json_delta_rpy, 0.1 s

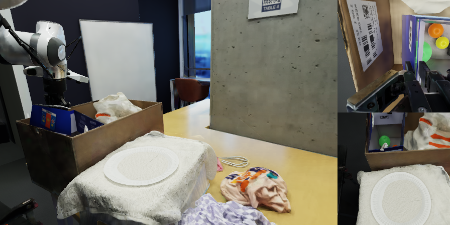R 579 371 257, 1 21 -98, -5 -98 -21, 16. Camera 173 -404 481, 81 52 -27, 53 -85 -4

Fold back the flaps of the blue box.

{"arm": {"rotation": {"roll": -0.1, "pitch": -0.1, "yaw": 0.0}, "grip": 0.00}}
